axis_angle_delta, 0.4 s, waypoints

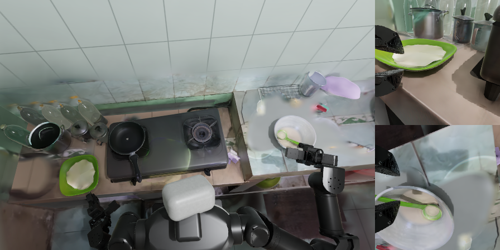R 324 -599 346, 40 -14 -91, 88 -22 42, 45. L 218 583 68, 75 47 -45, -34 -31 -89, 28. Camera 41 -1 1406, 41 -2 -91, -6 -100 0

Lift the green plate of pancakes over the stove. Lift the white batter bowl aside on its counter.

right position: 1.9 -1.1 -4.8; rotation: -0.99 -0.02 -0.15 0.4; gripper: 4.4
left position: 3.3 1.9 -3.4; rotation: -0.69 0.20 -0.70 0.8; gripper: 2.7
